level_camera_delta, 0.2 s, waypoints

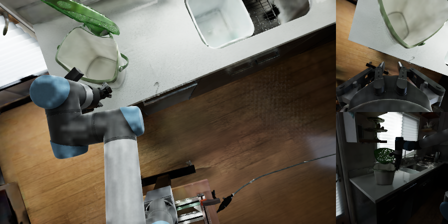R -246 672 134, 7 99 13, 72 -14 68, 41. Camera 919, 0 99 13, 100 0 0

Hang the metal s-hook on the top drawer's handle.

R513514511499509501501
